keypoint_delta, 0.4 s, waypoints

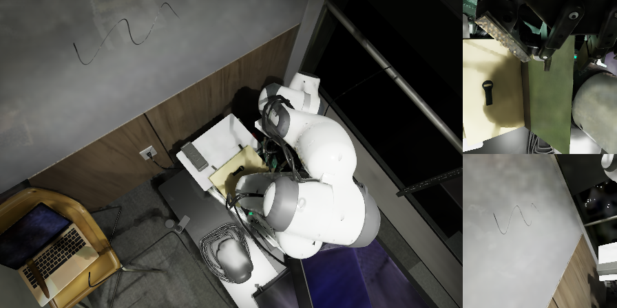R 144 1101 301, -25 74 -62, 62 -37 -69, 40. Camera 1308, 0 95 30, 100 0 0

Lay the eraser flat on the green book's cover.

R516528483508499495502500502
